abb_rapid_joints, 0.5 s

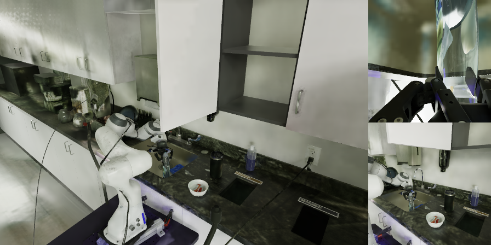R joints -106 -73 117 -86 26 79 129, 463 143 158, -51 -65 -57, 79 -62 0, 37. Camera -609 -746 1048, 76 52 -38, 57 -82 0
MoveAbsJ [-106.4,-73.4,116.9,-85.8,25.7,79.4,129.0], vmax, fine, tool0;
g_MoveTo 36.8;

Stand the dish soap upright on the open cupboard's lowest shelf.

MoveAbsJ [-98.8,-65.4,107.0,-91.5,18.8,74.3,122.2], vmax, fine, tool0;
g_MoveTo 0.0;
